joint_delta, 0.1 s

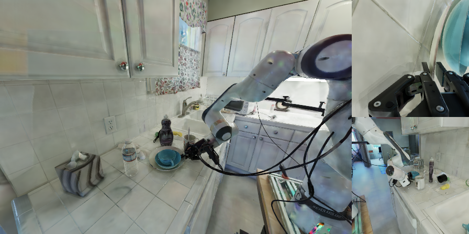R joints 5 12 -12 -139 124 145 -58, 575 -6 25, 72 38 -59, 52 27 81, 18. Camera 368 539 489, 41 -85 -33, -90 -44 2

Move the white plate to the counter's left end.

R500500500500501500500482
